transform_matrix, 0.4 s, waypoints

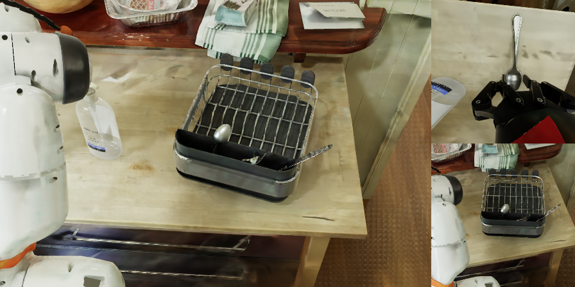R 382 426 21, -10 -4 -99, -41 91 0, 54. Camera -130 -340 1050, 57 25 -78, 40 -92 0
matrix: -0.908 -0.406 -0.098 0.382 -0.404 0.914 -0.041 0.426 0.106 0.002 -0.994 0.021; gripper: 0.054

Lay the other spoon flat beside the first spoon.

matrix: -0.911 -0.402 -0.097 0.381 -0.400 0.916 -0.040 0.414 0.105 0.003 -0.994 0.068; gripper: 0.048
